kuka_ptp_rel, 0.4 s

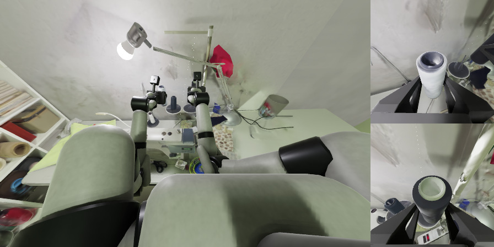R joints 3 -32 -19 -105 -30 47 4, 686 2 362, 95 4 -32, 4 -100 0, 50. L joints -2 12 7 -129 6 59 -20, 638 204 354, 89 -24 -38, -27 -96 0, 45. Torso joints 701. Base. Camera 64 62 695, 70 0 -72, 0 -100 0

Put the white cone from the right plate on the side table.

R: PTP_REL {A1 -7.17, A2 -3.90, A3 7.32, A4 12.33, A5 1.66, A6 -5.03, A7 0.66}
R: GRIP(7.4)
L: GRIP(0.0)
